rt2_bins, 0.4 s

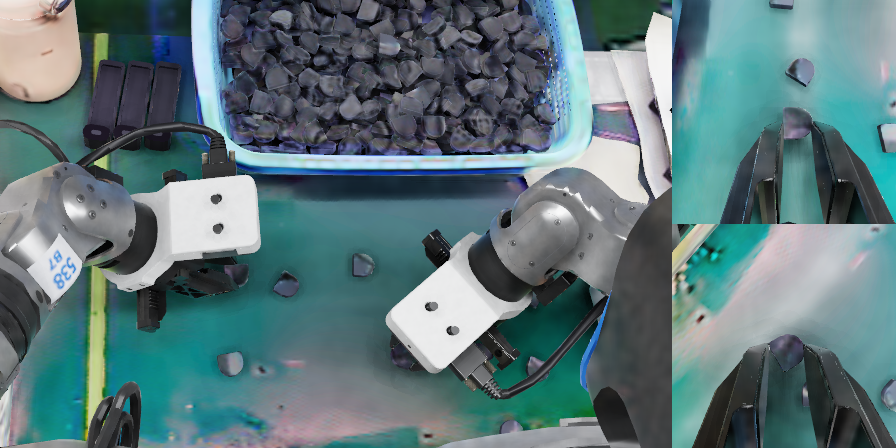R 152 7 33, -31 39 -87, 78 62 0, 18. L 215 143 27, 0 -67 -74, -100 -3 2, 15. Camera -4 201 718, 34 -19 -92, -6 -98 18

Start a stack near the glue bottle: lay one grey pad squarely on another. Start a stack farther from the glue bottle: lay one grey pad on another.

0 128 113 128 127 127 107 219 125 125 128 129 128 156 220
